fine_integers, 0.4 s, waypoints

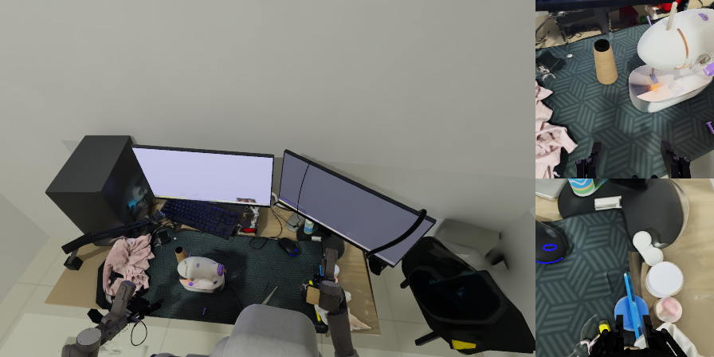R 419 -222 66, 58 -8 -81, -14 -99 -1, 22. L 257 445 125, 75 -31 -59, -37 -93 1, 70. Camera -45 16 1168, 68 3 -73, 8 -100 3
41914,-22200,6619,29420,-2148,9604,2211,25715,44540,12481,26017,-4916,13228,7020

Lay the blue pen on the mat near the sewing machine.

45166,-22820,1966,29524,-1410,9688,2205,25715,44540,12481,26017,-4916,13228,7020
